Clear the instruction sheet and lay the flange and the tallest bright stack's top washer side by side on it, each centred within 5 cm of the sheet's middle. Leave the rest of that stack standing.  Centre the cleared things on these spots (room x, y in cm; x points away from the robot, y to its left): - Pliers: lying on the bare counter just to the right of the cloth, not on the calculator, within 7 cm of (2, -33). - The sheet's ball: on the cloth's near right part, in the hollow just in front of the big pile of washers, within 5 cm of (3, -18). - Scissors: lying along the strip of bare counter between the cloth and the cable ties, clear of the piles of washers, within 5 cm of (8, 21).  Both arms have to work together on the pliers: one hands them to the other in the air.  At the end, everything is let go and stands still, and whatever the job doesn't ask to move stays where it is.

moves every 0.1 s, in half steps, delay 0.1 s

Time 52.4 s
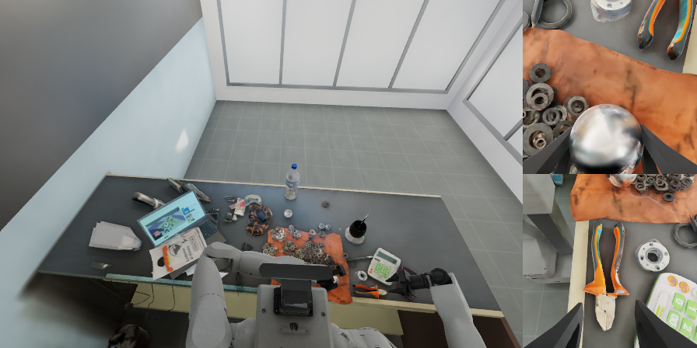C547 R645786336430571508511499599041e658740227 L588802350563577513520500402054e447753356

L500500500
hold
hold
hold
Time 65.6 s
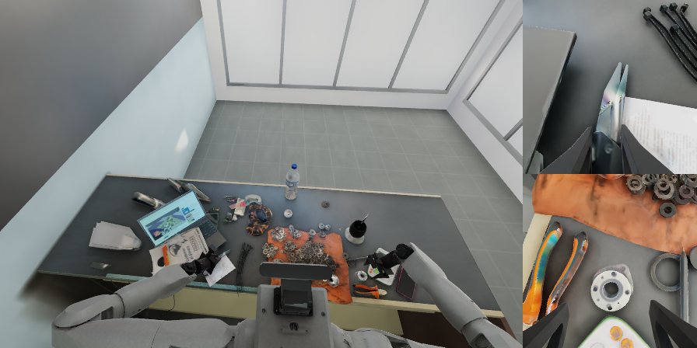C547 R630793355447584490482500598065e674716257 L440806383550565558575500434024e358706283

L500500500500500500477
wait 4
L501488499
L500476500
L496460499
L500446500
L501442501
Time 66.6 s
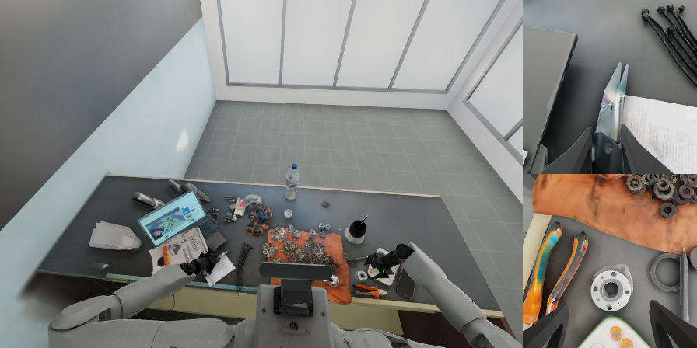C547 R630793355447584490482500598065e674716257 L440803382549566557576500435024e358704282

L503448500
L500470500
L499486501
L500496503
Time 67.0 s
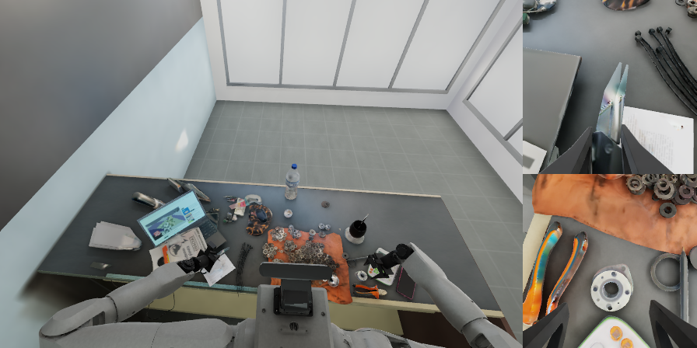C547 R630793355447584490482500598065e674716258 L440795382549565558576501435024e357700279

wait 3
R489520500 L524494499500492500490
R489526500 L523496497500492500490
R489526500 L545494491500490497490
R490510516 L531498494499492499490
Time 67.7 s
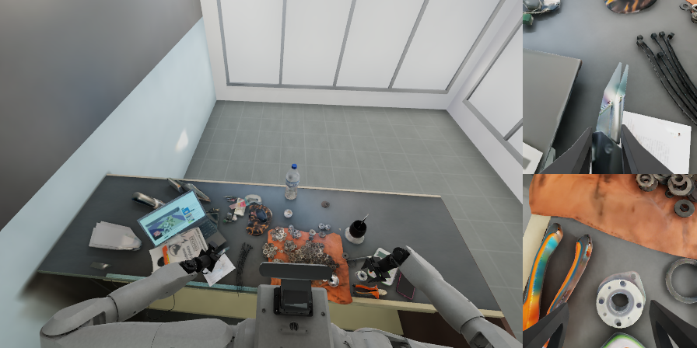C547 R628799353447584489482502598065e674716258 L442794382546565560579501439024e357701280

R492520520 L548498491500486500490
R490540513 L566500487500478500490
R490542507 L572500484500480497490
R492518506 L583504478497484494490
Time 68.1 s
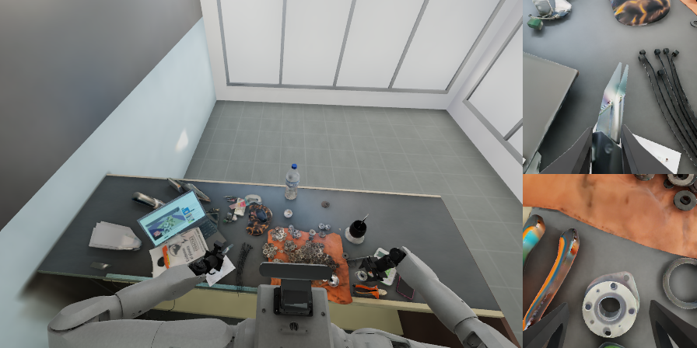C547 R626804355447585491482500598065e673722259 L450793382536565567587503450024e358705284

R497500506 L576506483497478497490
R503494506 L569506487499480499490
R501496504 L581506484499482496490
R501496504 L583504484500478497490
